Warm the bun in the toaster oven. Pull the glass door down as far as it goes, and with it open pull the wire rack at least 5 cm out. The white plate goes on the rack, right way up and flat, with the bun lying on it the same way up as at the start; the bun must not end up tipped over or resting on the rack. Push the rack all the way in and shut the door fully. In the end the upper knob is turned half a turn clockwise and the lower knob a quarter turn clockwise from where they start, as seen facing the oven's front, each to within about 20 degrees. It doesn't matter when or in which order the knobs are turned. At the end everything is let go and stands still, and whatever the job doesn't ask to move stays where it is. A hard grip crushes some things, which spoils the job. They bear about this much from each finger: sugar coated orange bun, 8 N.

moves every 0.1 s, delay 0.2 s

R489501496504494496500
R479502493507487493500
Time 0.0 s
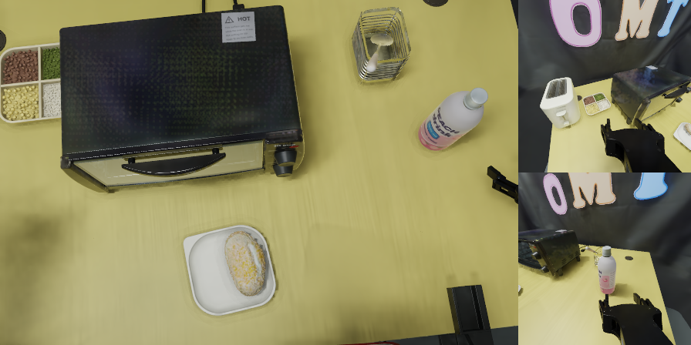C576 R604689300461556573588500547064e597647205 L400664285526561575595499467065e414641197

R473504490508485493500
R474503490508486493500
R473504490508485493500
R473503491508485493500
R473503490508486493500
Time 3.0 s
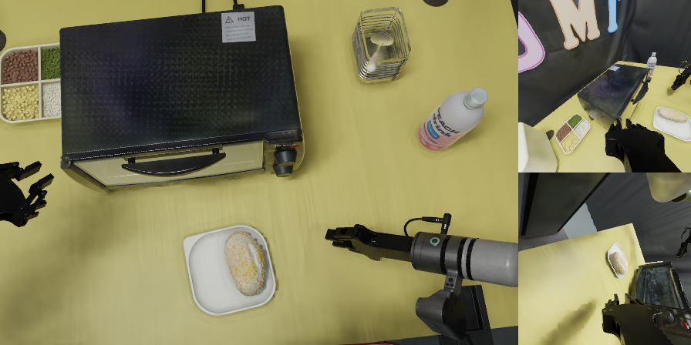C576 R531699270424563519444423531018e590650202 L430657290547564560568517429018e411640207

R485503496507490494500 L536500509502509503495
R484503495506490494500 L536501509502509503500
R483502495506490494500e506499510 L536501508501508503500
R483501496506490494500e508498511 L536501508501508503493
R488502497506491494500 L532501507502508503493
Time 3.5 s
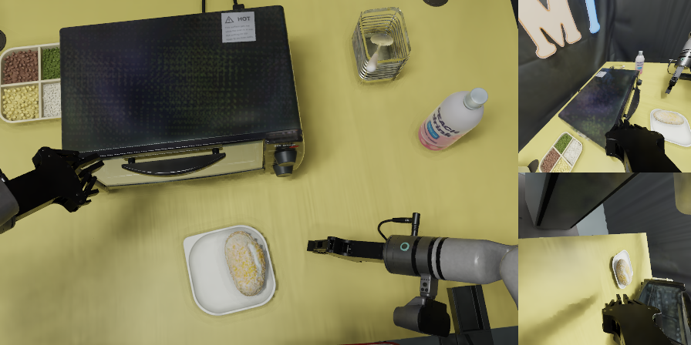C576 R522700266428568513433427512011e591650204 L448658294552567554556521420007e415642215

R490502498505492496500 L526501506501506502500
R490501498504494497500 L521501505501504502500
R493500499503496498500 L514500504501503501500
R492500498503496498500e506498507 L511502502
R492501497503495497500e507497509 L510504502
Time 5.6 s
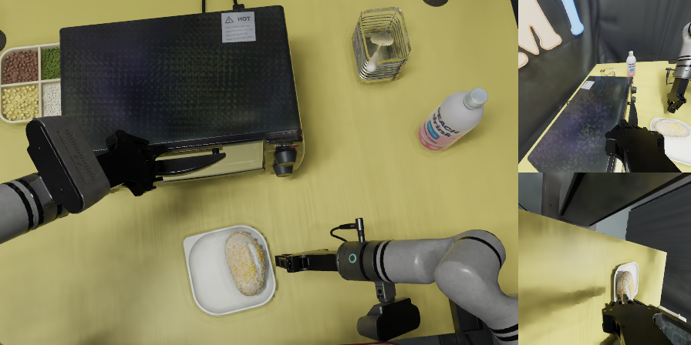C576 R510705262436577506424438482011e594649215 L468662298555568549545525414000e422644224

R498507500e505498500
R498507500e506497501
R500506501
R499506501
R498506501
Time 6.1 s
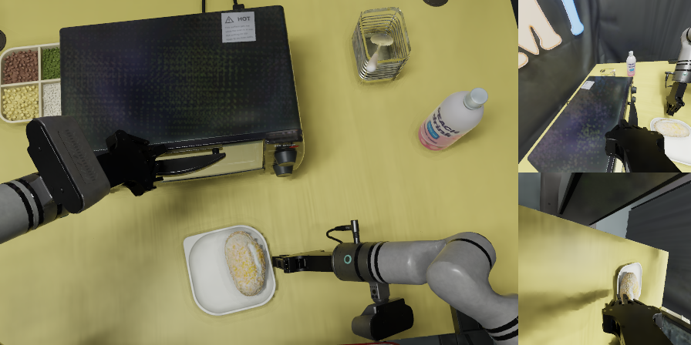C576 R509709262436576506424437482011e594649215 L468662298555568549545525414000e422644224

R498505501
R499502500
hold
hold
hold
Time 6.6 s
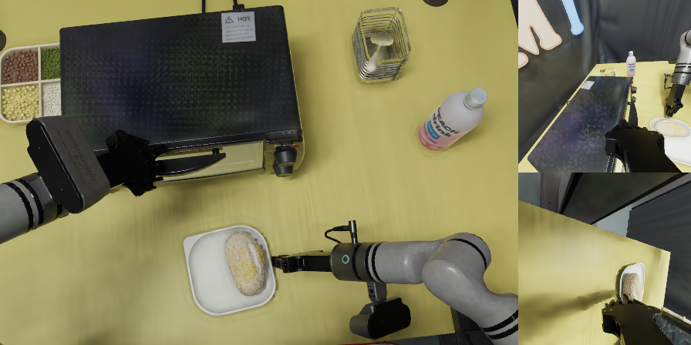C576 R509711262436576506424437482011e593649215 L468662299555568549545525414000e422644224

hold
R498502501500501501500
R496504501
R496505500
R496504500
R496504500
R495504501e504498505
R496505501e505498507
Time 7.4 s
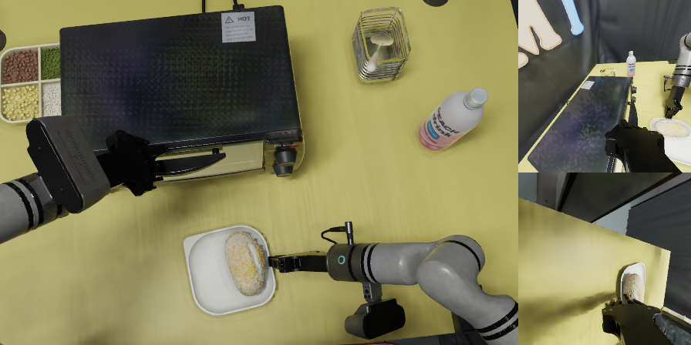C576 R507713262435576506424437483011e592650214 L468662298555568549545525414000e422644224

R498505502
R498505501
R496504501
R495504501
R496502501e504498505
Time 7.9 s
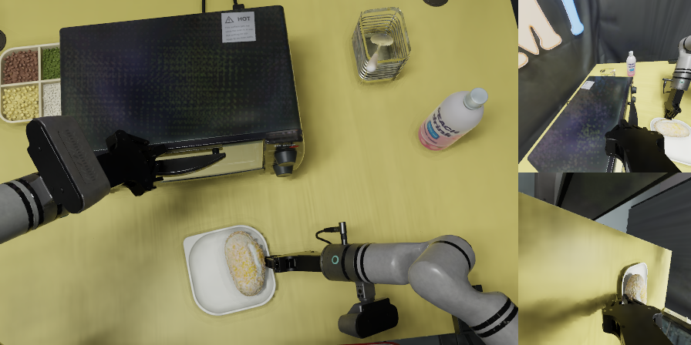C576 R506715262435576506424437483011e592650216 L468662298555568549545525414000e422644224

R500500500
R500500500
hold
hold
R500500500500500500489
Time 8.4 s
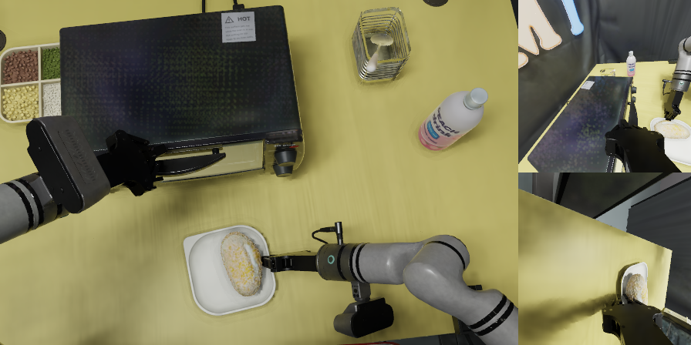C576 R504716262435576506424437483011e593649218 L468662299555568549545525414000e422644224

R500500500500500500489
hold
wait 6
R503488500
R506476501
R518472505501503500496
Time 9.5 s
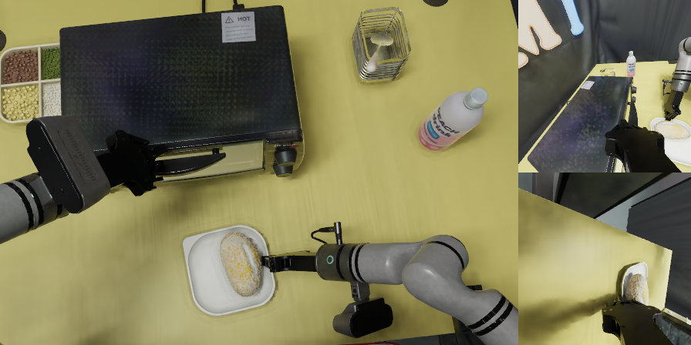C576 R504714261435576506424437484004e594649217 L468662299555568549545525414000e422644224

R529474504500506500496
R536482504500507500496
R536487504500507500496
R531491504499506499496
R530490504500506500496
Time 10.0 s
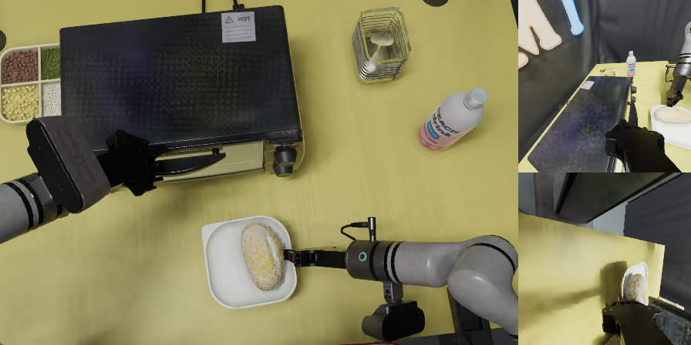C576 R517702265435575512424436490004e602644213 L468662299555568549545525414000e422644224

R533488504500507500496
R530490504500507500496
R530490504500506500496
R530489504500506500496
R529490505500506499496
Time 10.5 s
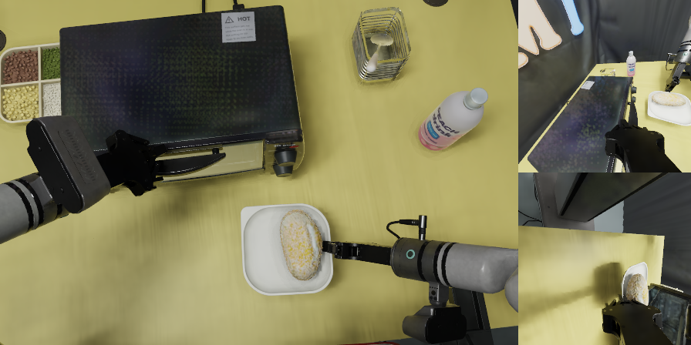C576 R531697267437575519423436498004e610638207 L468662299555568549545525414000e422644224

R516494502500504500496
R513495502500503500496
R513494502500503500496
R515494503500503500496
R512495501500503500496
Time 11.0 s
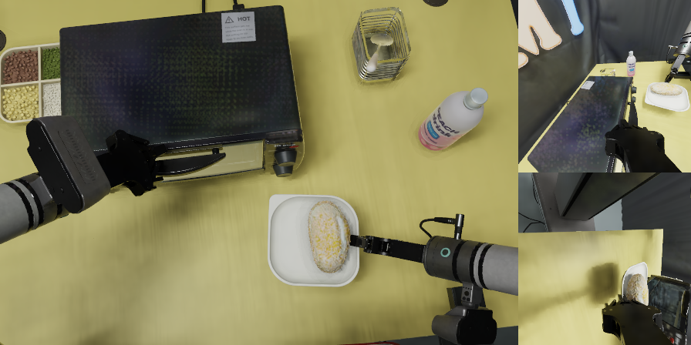C576 R540694269439576523423436503004e614634203 L468662299555568549545525414000e422644224

R510497501
R507497501
R507497502500502500496
R507498501
R506497501
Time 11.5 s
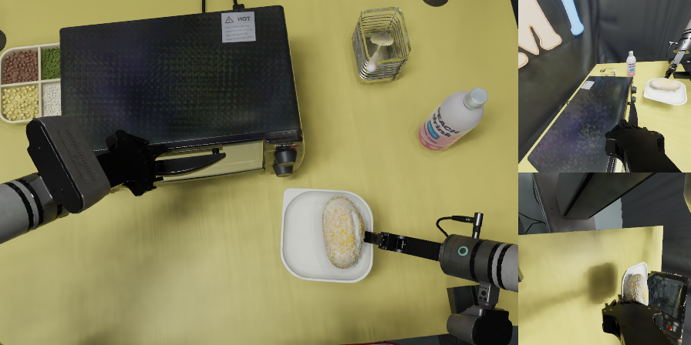C576 R545692270440576525423437506004e615631201 L468662299555568549545525414000e422644224

R506497501500502500496
R505499501
R502499500
R502499501
R501499501
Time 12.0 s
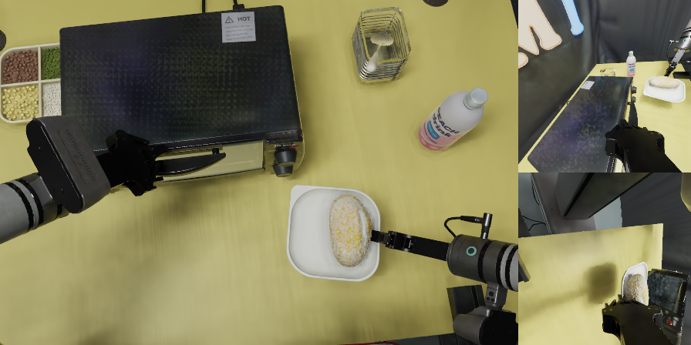C576 R547691270440576526423437508004e616630200 L468662299555568549545525414000e422645223

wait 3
L500502500
L500505500
L500507500
L499506500
L499505500
L499506500
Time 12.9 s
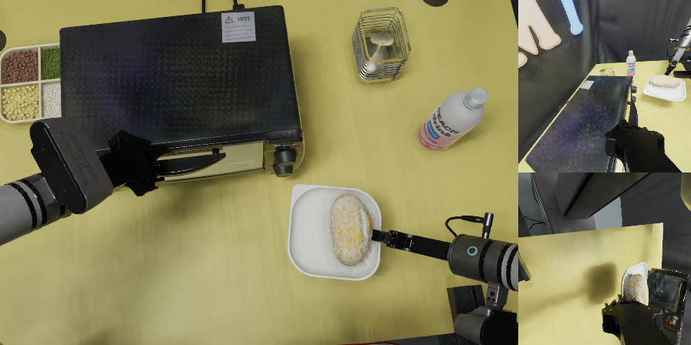C576 R547691270440576527423437508004e616630199 L468663299555568549545525414000e423645223

L499507500
L499505500
L499505500
L499506500
L499506499
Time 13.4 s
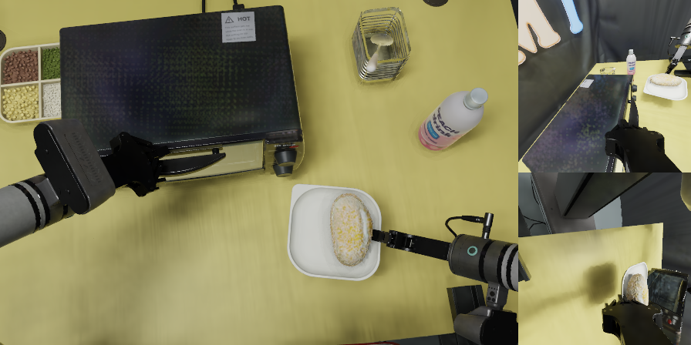C576 R547691270440576527423437508004e616630199 L468665299555568549545525414000e424646222

L500500500
L500500500
hold
hold
hold
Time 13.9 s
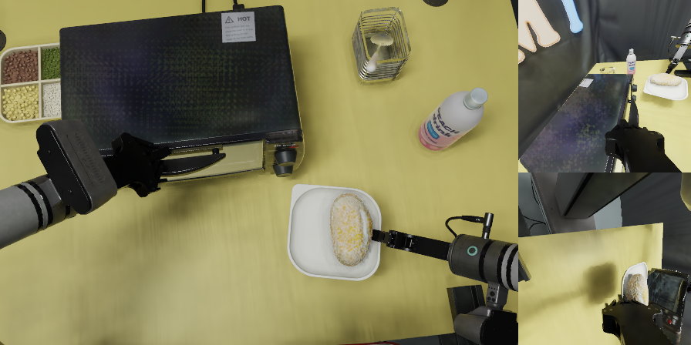C576 R547691270440576527423437508004e616630199 L469666299555568549545525414000e424646221

L499502494
L498504488
L499506479
L500508472
L501511466
L502513462e502505461
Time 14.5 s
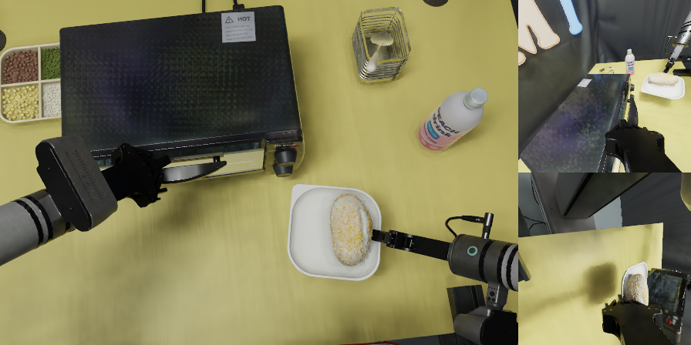C576 R547691270440576527423437508004e616630199 L469666293555567550545527415000e425648215

L501511474e497501473
L500512477
L499514474
L499506478
L498495488e487494494
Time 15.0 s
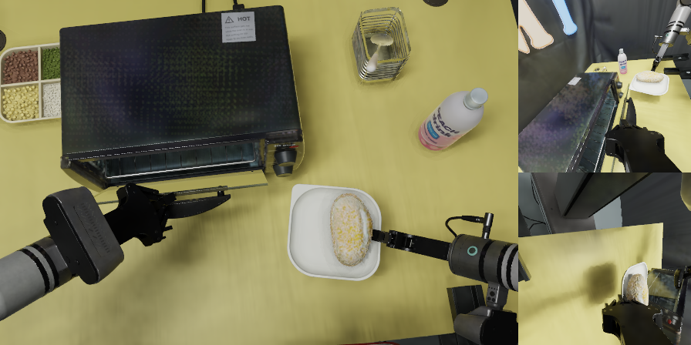C576 R547691270440576527423437508004e616630199 L471670280555567550544527415000e426649204

L498488510e479492516
L497489527
L499492524
L499508516
L498523514
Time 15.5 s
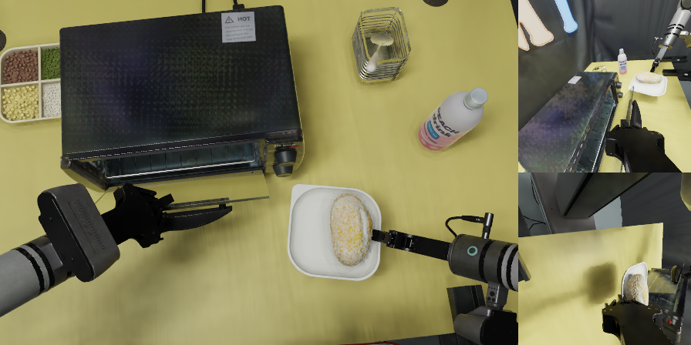C576 R547691270440576527423437508004e616630199 L470667283555568548545524414000e423648204

L500524495
L502520476
L501517474
L500520475e505497464
L501522473e506493458
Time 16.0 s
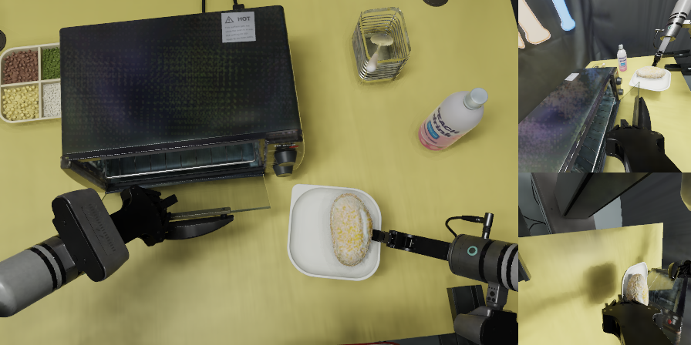C576 R547691270440576527423437508004e616630199 L470677281555568549545526414000e428649197

L499521475
L499522478
L500527478
L500525480e505489472
L499526484e499488477
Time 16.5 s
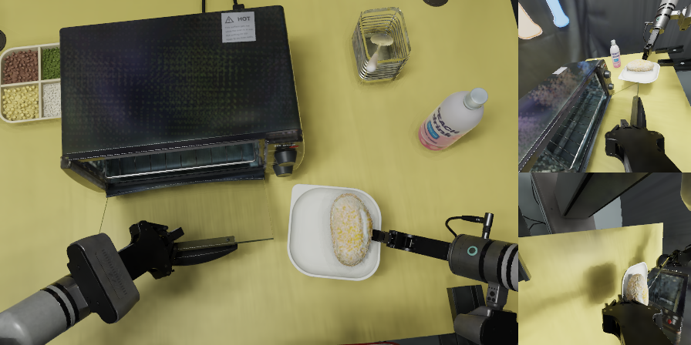C576 R547691270440576527423437508004e616630199 L471687270555568549544527414000e434647181

L498532484
L498525487
L500519492
L500521494e495495494
L500522494e491494495
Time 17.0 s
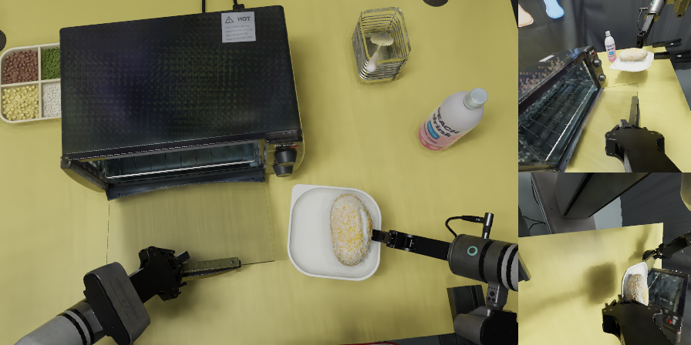C576 R547691270440576527423437508004e616630199 L472699264555568549545526414000e437644173

L498518495
L497491510
L497467524
L497466534503500500500
L497479532503499499500e481505526
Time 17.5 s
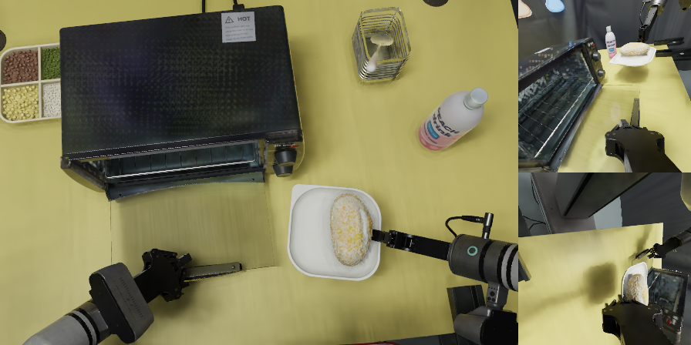C576 R547691270440576527423437508004e616630199 L471701266555568549547523415000e435643173

L497486528501498498500e484503522
L496491531502496496500
L496496535503493494500
L498498529502494495500
L499498529502494495500
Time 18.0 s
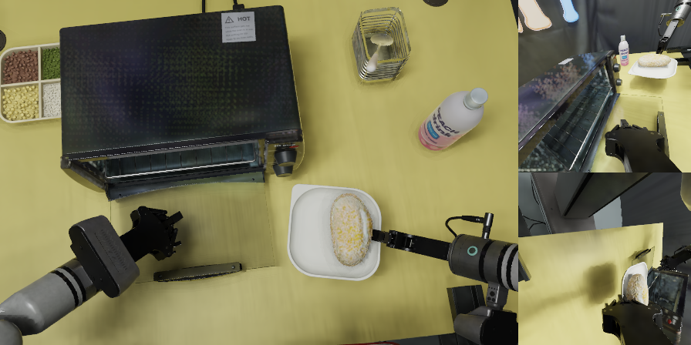C576 R547691270440576527423437508004e616630199 L468693283554563555554524419000e428647186

L497500534503493494500
L498500530502494495500e496502515
L499499525502495495500e494500513
L498501522502496496500
L498502519501496497500
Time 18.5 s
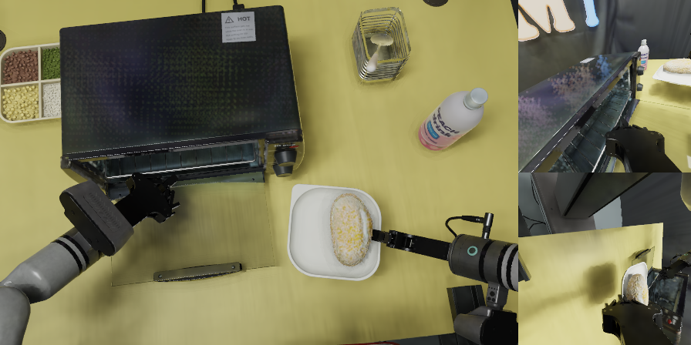C576 R547691270440576527423437508004e616630199 L467693298553556563564522426000e428649193

L499499517501497497500
L499500513501497498500
L499499508e493497503
L500503503e491496501
L498506501
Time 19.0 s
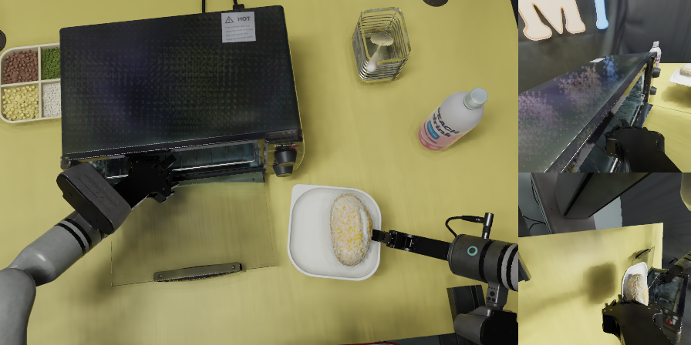C576 R547691270440576527423437508004e616630199 L466693305552553567569521430000e428650197

L500506501
L501504501
L501504501
L501505500
L500507499e494497500
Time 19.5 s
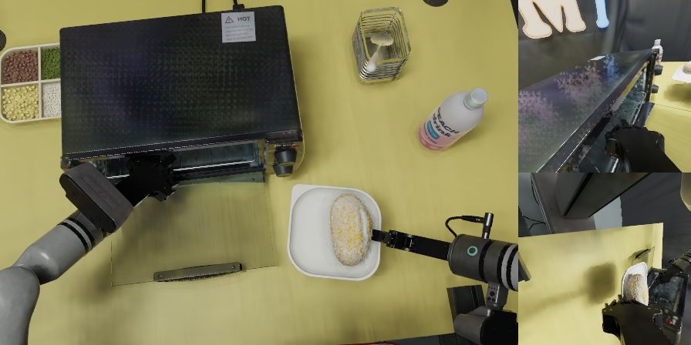C576 R547691270440576527423437508004e616630199 L465696305551553567569521431000e427649197

L500506498e493497500
L498506497
L498506497
L498506497
L498506497
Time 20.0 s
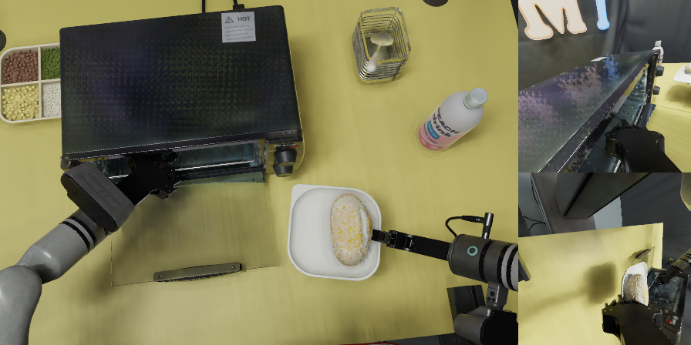C576 R547691270440576527423437508004e616630199 L466696306552552568569521431000e426648196

L498506497
L498506497
L498506497
L499506488
L500506480
L500507470
L500506463
L501506460
L501507461
L500506474
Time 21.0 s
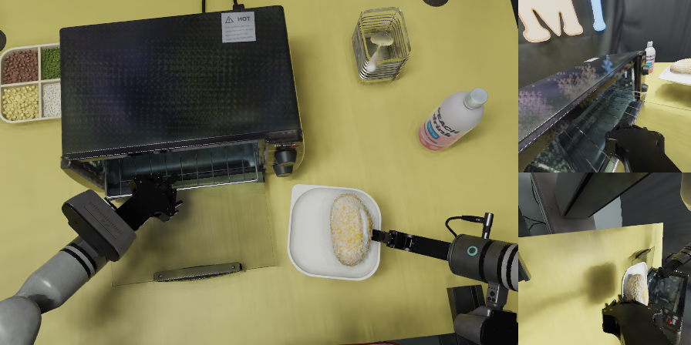C576 R547691270440576527423437508004e616630199 L467696293552552568569523431000e428647186

L500506477e499491482
L500506476e499490481
L499506476
L499506482
L498506485
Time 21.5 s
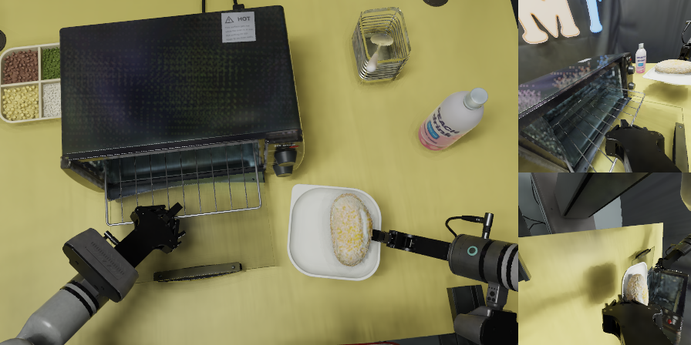C576 R547691270440576527423437508004e616630199 L469696283552552568569522431000e430643175

L498506486
L498498490
L498491494
L499492498
L498498499
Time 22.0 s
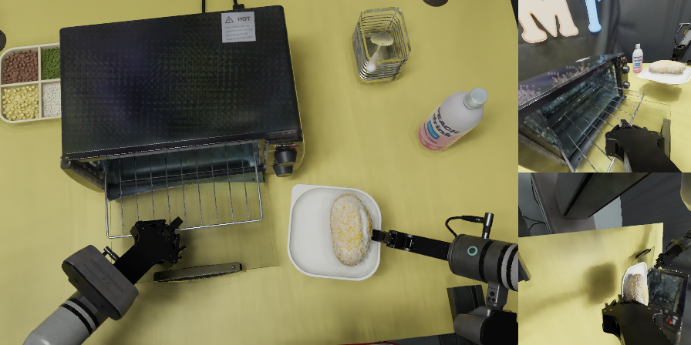C576 R547691270440576527423437508004e616630200 L469695278552553567569521431000e432641171

L498501499
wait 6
R487500501 L487499492498498498500
R474500501 L474497485495497497500
R466498501501500501496 L467498482493496498500
R479499501 L480499488496498499500
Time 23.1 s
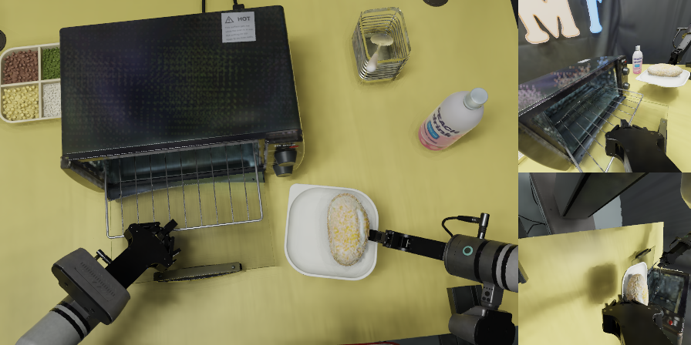C576 R543691270441576527423437509004e615632201 L463693275551554567571517432000e429638169

R479499501 L480499488496498499500
R474500501500501499496 L474498484494497497500
R465498501 L467498482494497497500
R478498502 L480499488496499499500
R478498502501500501496 L480498489496498499500
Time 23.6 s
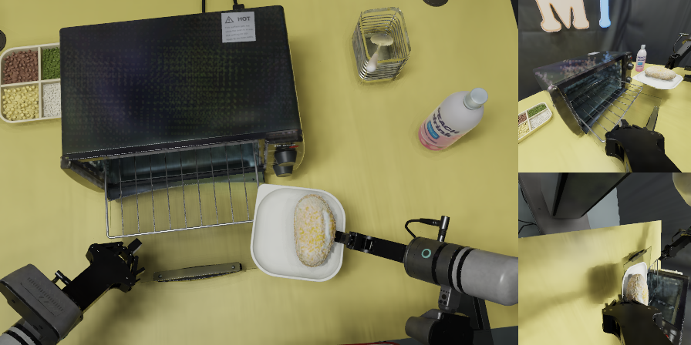C576 R530691270442576528423437511004e608639205 L450692267551558564575508434000e424632165

R473500501 L475497485495497497500
R465498501501501501496 L467498482493496497500
R478498502 L481498488496498499500
R476497503 L493499496e501500499
R469499504500501499496
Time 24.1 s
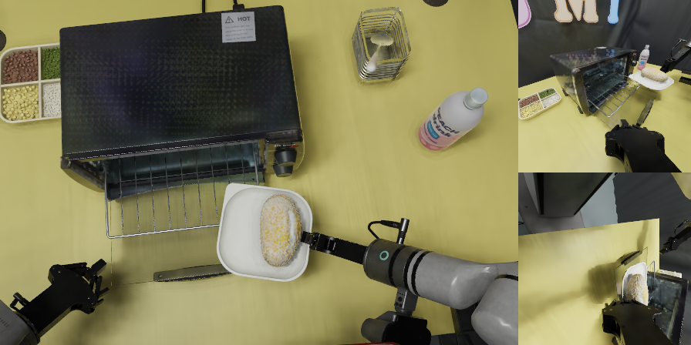C576 R518691270441575529424436511004e598647210 L438691260549562562578501437000e420627163

R465498504
R467498510501501501496
R468500516e481505530
R472499513e490500532
R476499519
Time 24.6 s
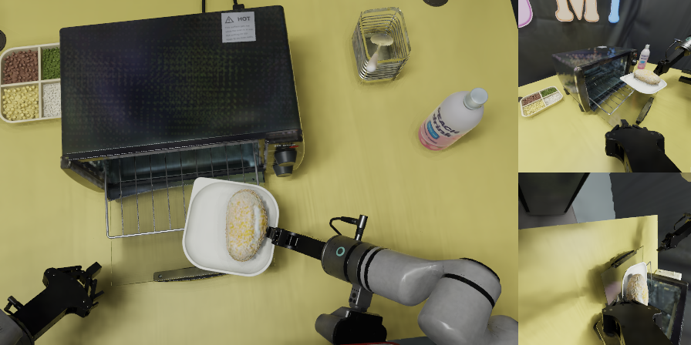C576 R503691273442576530424436515004e587651218 L439691260549562561578501437000e420627163

R477501524
R479499527e492493537
R484499524e500489536
R490500521
R495500512
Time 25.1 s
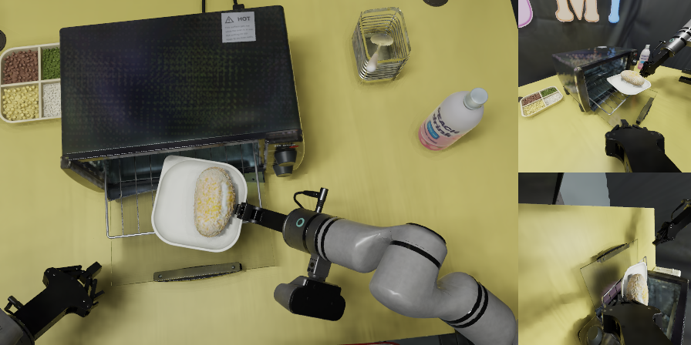C576 R492692283442576530424436513004e582650232 L439691260549561562578501437000e420627163

R495499509e504491517
R494500510e505489520
R497500512
R497500509
R497500507
